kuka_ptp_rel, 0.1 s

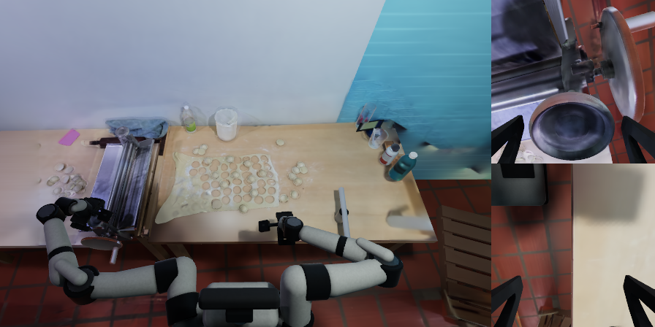R joints -55 73 -74 -142 -7 59 -57, 313 -173 134, 4 0 -100, 100 2 4, 89. L joints 0 99 8 -74 5 -49 -82, 341 599 209, -1 0 -100, -97 25 1, 85. Camera -83 -17 1270, 55 0 -84, 0 -100 0

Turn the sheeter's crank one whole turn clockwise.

R: GRIP(89.1)
L: PTP_REL {A1 -2.21, A2 4.56, A3 -5.12, A4 -0.65, A5 2.23, A6 -1.50, A7 2.94}
L: GRIP(86.4)
